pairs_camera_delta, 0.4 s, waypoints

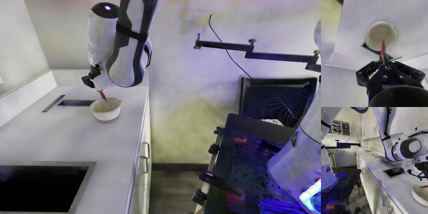R -256 -80 652, -37 46 81, -77 34 -54, 12. Camera 412, 0 -85 -53

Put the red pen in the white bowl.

position x=+4 y=+38 z=+22 rotation rx=-0.2 ry=+0.0 rz=-0.1 grip=-11
